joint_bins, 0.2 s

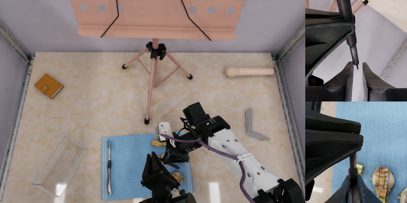R joints 24 109 79 -54 -59 -58, 268 -43 128, -29 82 -50, 92 11 -37, 11. L joints -72 105 66 -24 -57 85, 271 -4 161, 87 2 -49, -31 79 -53, 12. Camera 148 -6 929, 38 0 -92, 0 -100 -1

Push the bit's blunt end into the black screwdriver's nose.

128 128 128 128 128 128 0 128 128 128 127 128 127 32
